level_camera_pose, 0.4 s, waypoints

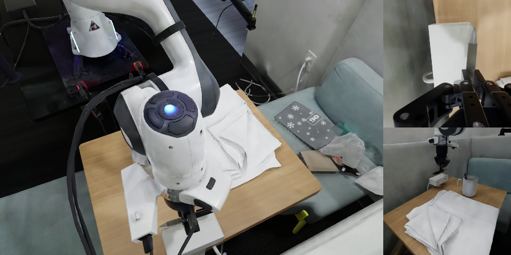R -14 581 192, 4 100 -7, -30 7 95, 11. Camera 717, 0 79 61, 100 0 0
R497645298504600493470507595011

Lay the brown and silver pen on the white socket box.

R499651289502600494466507594000
